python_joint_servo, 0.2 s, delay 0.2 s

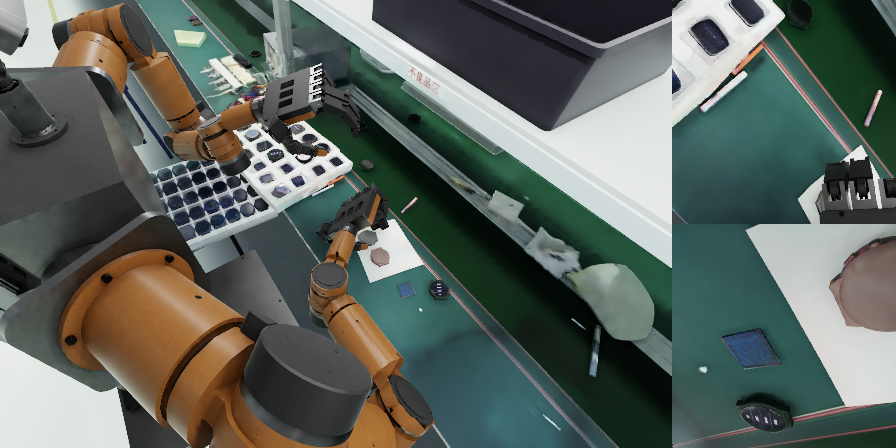R joints 126 -78 18 86 -42 -48 -137, 449 -147 30, 30 -44 -84, -94 -26 -20, 57, tips -95 -72 150, -114 -137 153, -84 -149 152, -38 -91 42, -19 -109 34. L joints -104 -102 -51 103 -93 27 -67, 409 -11 305, 36 -35 -87, 93 3 37, 76, tips -95 68 154, -122 148 154, -97 167 151, -37 90 42, -19 109 35. Camera 70 -559 823, 32 51 -80, 84 -54 0
right.servo_j([2.197, -1.364, 0.320, 1.507, -0.740, -0.840, -2.392])
right.gripper.move(0.057)
right.move_thumb(-0.095, -0.072, 0.150)
right.move_index(-0.114, -0.137, 0.153)
right.move_middle(-0.084, -0.149, 0.152)
right.move_ring(-0.038, -0.091, 0.042)
right.move_little(-0.019, -0.109, 0.034)
left.servo_j([-1.816, -1.785, -0.891, 1.800, -1.630, 0.471, -1.174])
left.gripper.move(0.076)
left.move_thumb(-0.095, 0.068, 0.154)
left.move_index(-0.122, 0.148, 0.154)
left.move_middle(-0.097, 0.167, 0.151)
left.move_ring(-0.037, 0.090, 0.042)
left.move_little(-0.019, 0.109, 0.035)

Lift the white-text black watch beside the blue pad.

right.servo_j([2.197, -1.363, 0.321, 1.526, -0.728, -0.854, -2.410])
right.gripper.move(0.075)
right.move_thumb(-0.095, -0.069, 0.153)
right.move_index(-0.121, -0.146, 0.155)
right.move_middle(-0.096, -0.165, 0.152)
left.gripper.move(0.075)
left.move_thumb(-0.095, 0.069, 0.153)
left.move_index(-0.122, 0.149, 0.154)
left.move_middle(-0.098, 0.168, 0.151)
left.move_ring(-0.037, 0.091, 0.042)
